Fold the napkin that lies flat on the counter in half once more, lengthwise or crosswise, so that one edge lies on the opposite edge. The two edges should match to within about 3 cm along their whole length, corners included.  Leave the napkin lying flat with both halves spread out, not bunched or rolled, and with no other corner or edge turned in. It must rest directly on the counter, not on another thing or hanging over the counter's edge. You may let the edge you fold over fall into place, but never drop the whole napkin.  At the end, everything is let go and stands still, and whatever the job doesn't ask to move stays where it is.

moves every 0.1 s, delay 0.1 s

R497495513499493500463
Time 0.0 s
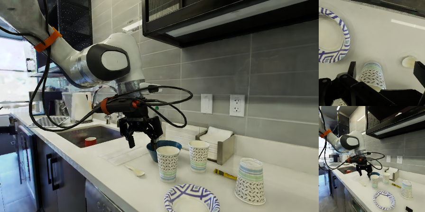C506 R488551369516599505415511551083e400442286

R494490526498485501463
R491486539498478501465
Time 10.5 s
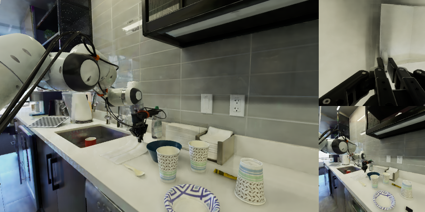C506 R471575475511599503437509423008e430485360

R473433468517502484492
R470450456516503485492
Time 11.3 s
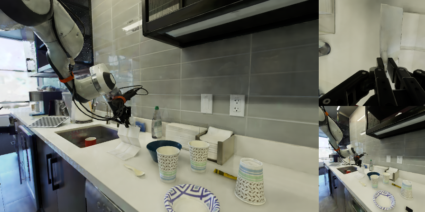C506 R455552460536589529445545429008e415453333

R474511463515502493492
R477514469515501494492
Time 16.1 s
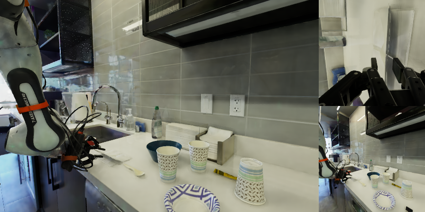C506 R432576430564541565474591469025e402449327

hold
hold
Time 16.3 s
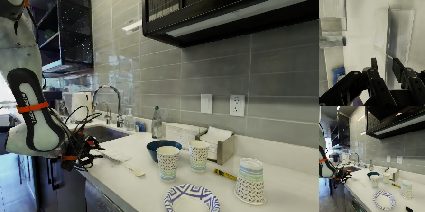C506 R432576430564541565474591469025e402449327

hold
R491485490
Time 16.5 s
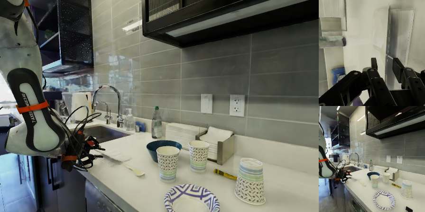C506 R432577430564541565474591469025e402449327

R483470480
R481450477
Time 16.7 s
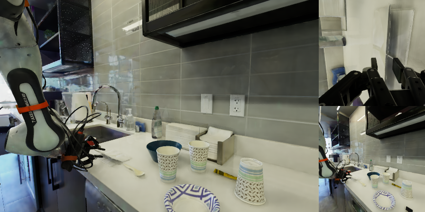C506 R431576430564540566474591469025e402449326

R482434473
R489444476
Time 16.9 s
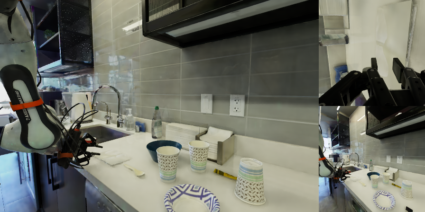C506 R428571429564540566474592470025e402447322

R494462478
R497482481
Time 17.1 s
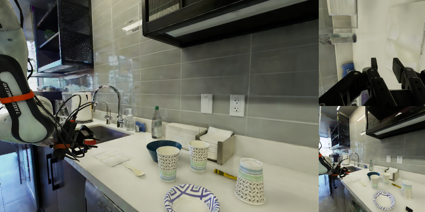C506 R426562427564539566474592471025e403444314

R498495483497500500500
R498500487496500500500
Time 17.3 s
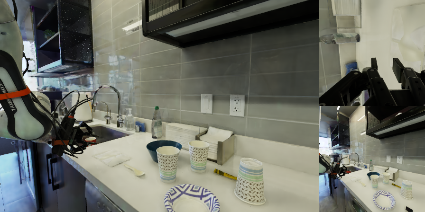C506 R426559426564538567475592471025e403443310

R498499490
R499497495
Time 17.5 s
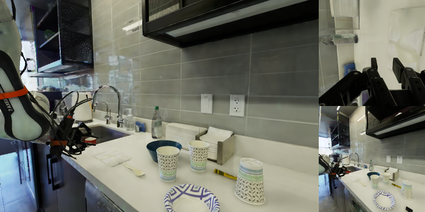C506 R426560424564540566475592469025e403443309

R501497498
R502498499
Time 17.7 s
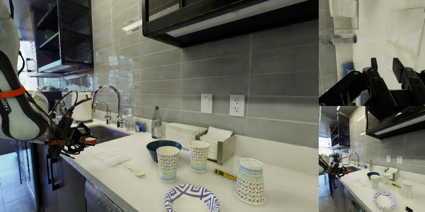C506 R425559423564540566475591469025e403443307

R502500500
hold
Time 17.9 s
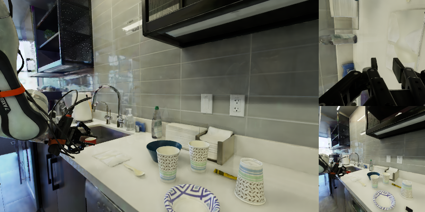C506 R426559423564540566475591468025e404443306

hold
hold
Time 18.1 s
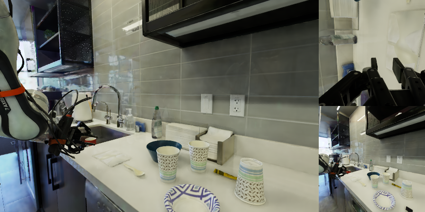C506 R426559423564540566475591468025e404443306

hold
hold
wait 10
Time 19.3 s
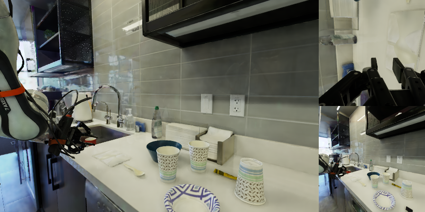C506 R426559423564540566475591468025e404443306

hold
hold
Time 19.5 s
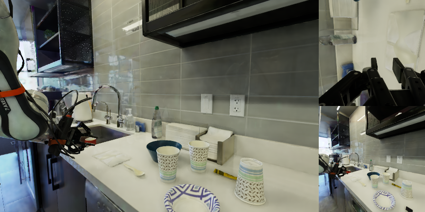C506 R426559423564541565475591468025e404443307

R500499502
R500499502
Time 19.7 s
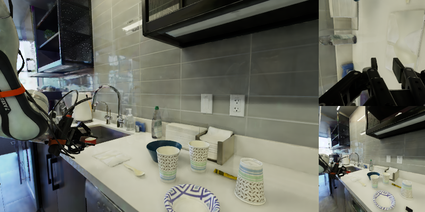C506 R426559423564541565475591468025e404443307

done
